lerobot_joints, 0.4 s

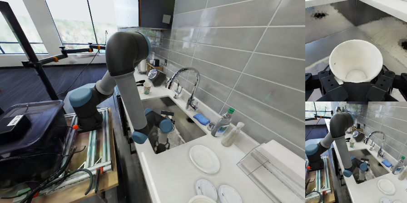R joints -223 -47 121 -148 -37 -110, 555 -63 -44, 42 70 -58, 86 -51 0, 77. Camera 201 -607 565, 31 77 -56, 94 -34 5
{"j1.pos": -222.9, "j2.pos": -46.9, "j3.pos": 121.4, "j4.pos": -148.0, "j5.pos": -36.8, "j6.pos": -110.4, "grip.pos": 90}

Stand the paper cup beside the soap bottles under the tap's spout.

{"j1.pos": -218.5, "j2.pos": -42.1, "j3.pos": 121.3, "j4.pos": -150.7, "j5.pos": -37.2, "j6.pos": -112.9, "grip.pos": 90}
